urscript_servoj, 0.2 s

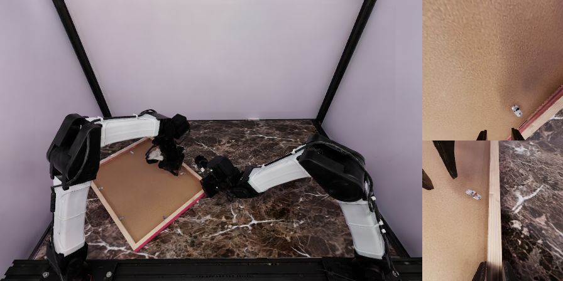R joints 62 124 70 15 11 8, 314 50 25, 56 55 -62, 70 -71 1, 14. L joints -34 119 93 -59 3 -111, 339 156 57, 4 -9 -99, 97 -24 6, 20. Camera -177 16 671, 75 1 -66, 0 -100 -1
servoj([1.0898, 2.1617, 1.2220, 0.2555, 0.1876, 0.1391]) # right
rq_move(216) # right
servoj([-0.6005, 2.0683, 1.6263, -1.0305, 0.0490, -1.9313]) # left
rq_move(198) # left

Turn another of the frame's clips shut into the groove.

rq_move(255) # right
servoj([-0.6151, 2.1966, 1.8845, -1.1656, 0.0264, -2.0235]) # left
rq_move(195) # left
